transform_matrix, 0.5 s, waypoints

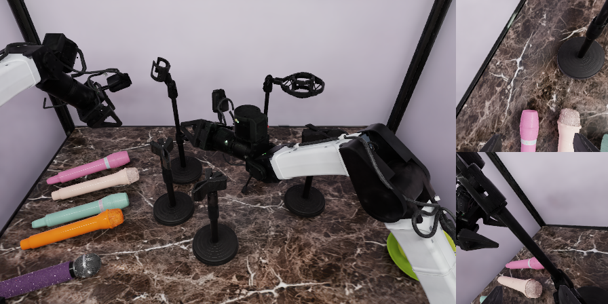R 469 89 197, 57 82 -4, 66 -49 -57, 50. L 507 297 208, 43 -43 -79, -85 -49 -20, 62. Camera -171 -21 648, 77 2 -64, 2 -100 -1
right matrix: 0.489 0.663 0.567 0.469 -0.294 -0.487 0.823 0.089 0.821 -0.569 -0.043 0.197; gripper: 0.050
left matrix: 0.299 -0.850 0.433 0.507 -0.758 -0.487 -0.434 0.297 0.580 -0.198 -0.790 0.208; gripper: 0.062

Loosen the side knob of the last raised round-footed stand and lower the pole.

right matrix: 0.641 0.516 0.568 0.458 -0.428 -0.374 0.823 0.084 0.637 -0.770 -0.018 0.206
left matrix: 0.207 -0.817 0.539 0.502 -0.668 -0.520 -0.532 0.246 0.715 -0.250 -0.653 0.276; gripper: 0.070
